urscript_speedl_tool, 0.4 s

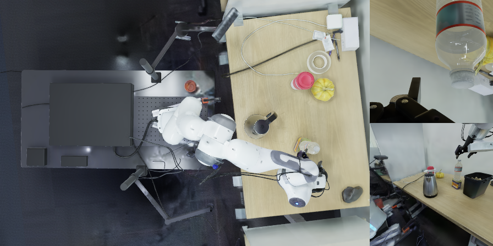R 599 1707 -163, 44 73 52, -76 1 65, 88. Camera 1997, -2 100 0, 100 2 0

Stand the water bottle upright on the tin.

speedl(in_tool([-0.064, 0.002, -0.070, 0.00, 0.00, 0.00]), a=5)
rq_move(1)
